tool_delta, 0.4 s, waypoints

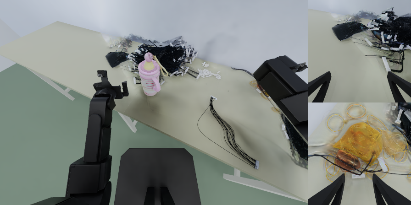R 591 408 334, 50 86 10, 18 1 -98, 48. L -195 385 339, 1 34 94, 100 -3 0, 99. Base. Camera 446, 0 86 50, 100 0 0

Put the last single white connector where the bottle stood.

R491498503500498499501 L500500500 B500500500
